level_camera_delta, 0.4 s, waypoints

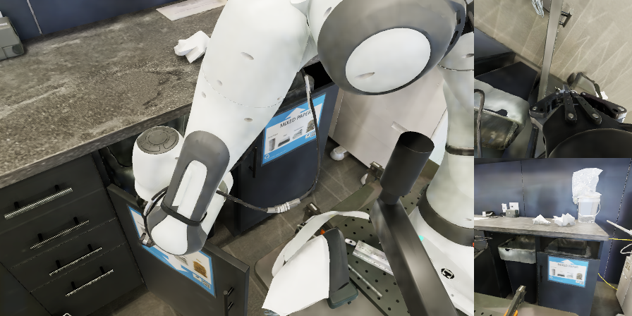R -185 737 459, -16 99 7, -37 1 -93, 0. Camera 581, 0 71 70, 100 0 0

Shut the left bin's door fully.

R505539513499504500500
